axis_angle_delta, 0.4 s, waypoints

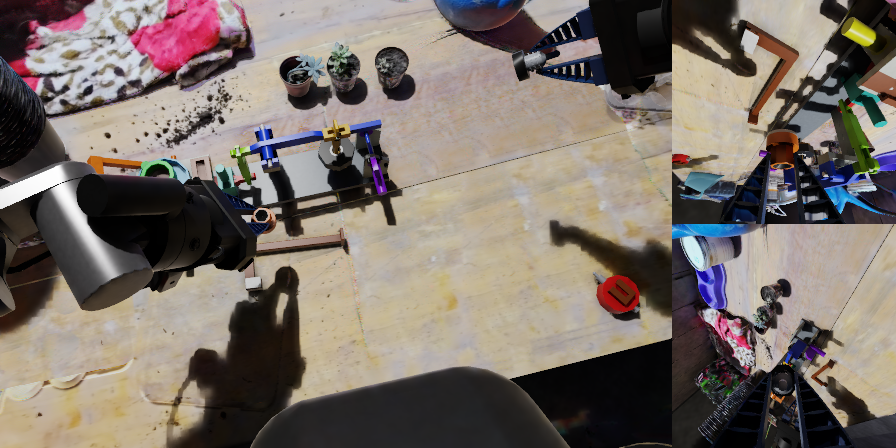R 466 -320 289, 39 50 -77, -80 -23 -55, 22. L 397 46 141, 22 -45 -87, 90 44 -1, 22. Camera 144 -7 841, 30 -6 -95, -21 -98 0

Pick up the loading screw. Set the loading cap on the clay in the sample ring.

right position: -3.7 13.8 -0.4; rotation: 0.96 -0.21 0.17 27.1; gripper: 0.0
left position: 7.7 10.9 2.8; rotation: 0.02 0.04 1.00 7.7; gripper: 0.0
